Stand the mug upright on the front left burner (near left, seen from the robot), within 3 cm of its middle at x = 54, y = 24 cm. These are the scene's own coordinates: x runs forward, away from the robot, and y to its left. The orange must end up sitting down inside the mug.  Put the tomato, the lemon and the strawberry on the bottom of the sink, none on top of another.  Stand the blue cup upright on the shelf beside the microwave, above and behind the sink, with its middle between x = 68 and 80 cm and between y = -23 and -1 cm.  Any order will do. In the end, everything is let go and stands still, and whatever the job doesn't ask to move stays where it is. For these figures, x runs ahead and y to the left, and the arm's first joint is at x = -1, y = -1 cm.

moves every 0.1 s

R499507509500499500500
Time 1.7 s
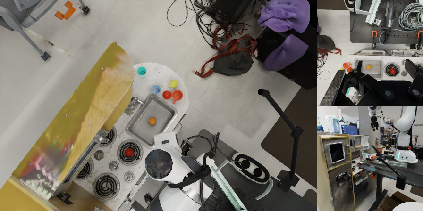C581 R520756239522597498447510416088e590659161

R498514518500497501500
R497522529500495501500
R498529538499494501500
R499530542499493501500
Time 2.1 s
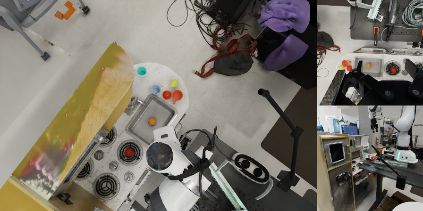C581 R519762244520598498449508414088e587659165

R498531545500492501495
R497530546500491501495
R496529547500491501500
R497522538500493500500
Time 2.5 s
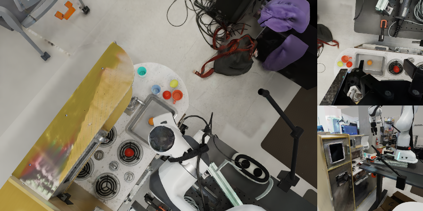C581 R518771255518598498455506411083e579659173

R497522538500492500500
R496523540500492501500
R496526544501491502500
R497522537500492501500
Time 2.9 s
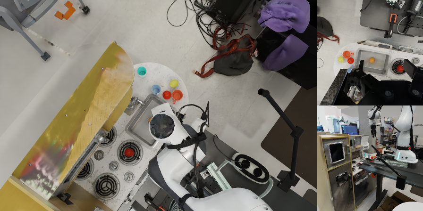C581 R518778265517599499462506408083e573660180

R497524537500492501500
R495525539499491502500
R494527542499491503500
R494523535499493503500
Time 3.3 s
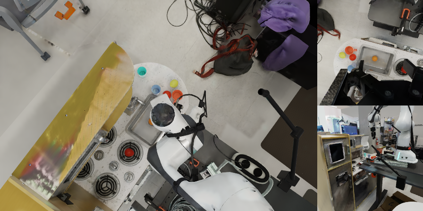C581 R517784273516599500468506405083e568662187

R494524537499493503494
R493526539499492503494
R493528542499491503495
R494524536499492503500
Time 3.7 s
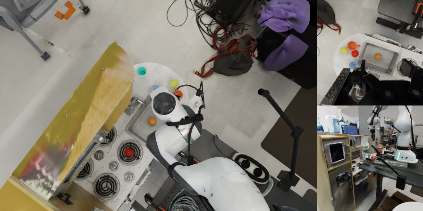C581 R516792284514599501476504403076e561666195

R495525537499492503500
R494527539499491503500
R493529542499490503500
R493524535499492503500
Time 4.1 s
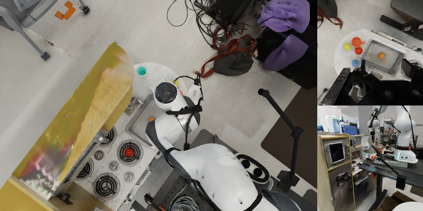C581 R516800293512599501484503401076e556672203

R492527535499492503500
R491530536499492504500
R490533539499491504500
R492528533499493504500
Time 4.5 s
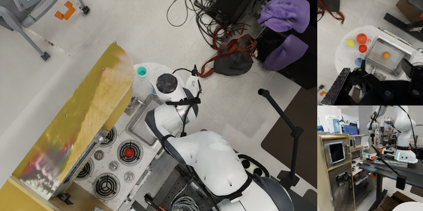C581 R515808302510599501491502400076e553678211

R492532531499492504494
R491535530499492504494
R491539531499491504495
R491533526500493504500
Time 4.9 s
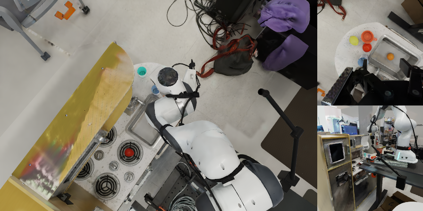C581 R514817309508600501499501400070e551686219

R492536524500492504500
R492539523499492504500
R492544523499491505500
R492536520499493504500
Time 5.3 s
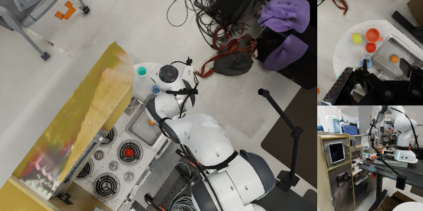C581 R514828314507600501507500400070e549694226

R493539518500493504500
R493542516500493504500
R492545514500493505500
R493538512499494504500
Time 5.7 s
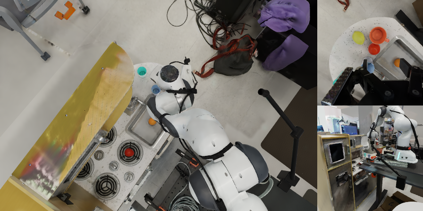C581 R513840317505600500513500401070e549702231

R494536511499495504500
R494532510500495504500
R494528509500495504500
R494525507500496504500
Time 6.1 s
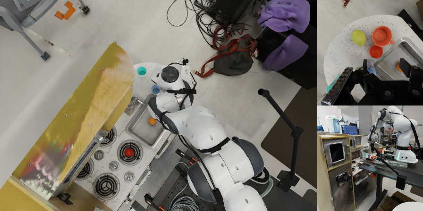C581 R513849318504600500517499402070e549709235

R495522507500497504500
R495516506500497503500
R496513506500498503500
R495511505500498503500
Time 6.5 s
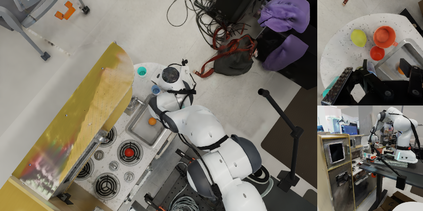C581 R513854319503600500519499402070e549713236

R495511504500498503500
R496511504500498503500
R496512504500498503500
R497511504500498503500
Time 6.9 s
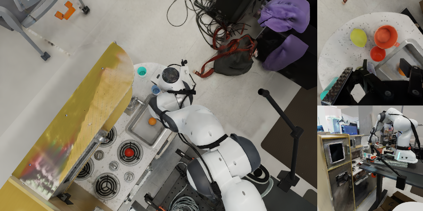C581 R513856319502600499521499402070e549715237

R497508504
R497505504
R496503504
R496502503
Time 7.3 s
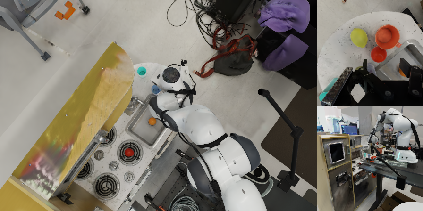C581 R512857319501600499521499402070e549717238

R497502502
R499502501
hold
hold
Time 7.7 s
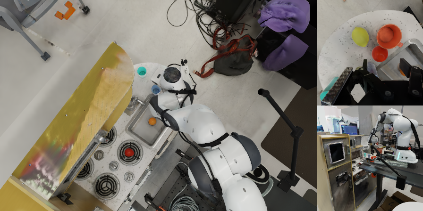C581 R512858320500600499522499402070e550717238

hold
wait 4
R501507500501497499500
R501514501501494499500
R501522501501493499500
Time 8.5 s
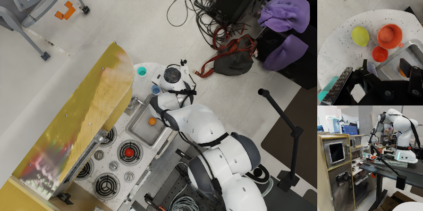C581 R512859320499600500525500403070e550719239

R501527502500493499500
R501527502500495499500
R501519504501496499500
R501515505
